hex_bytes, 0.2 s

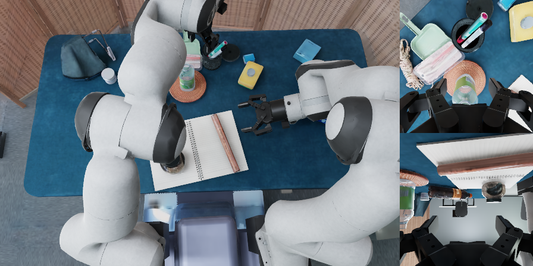R 148 994 392, -94 34 -8, 9 0 -100, 85. L 1 908 645, -1 100 -1, 79 0 -61, 64. Camera 1126, 0 95 32, 100 0 0

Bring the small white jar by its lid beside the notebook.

8008008008008008000106F46EB7FC80680A9D23FE
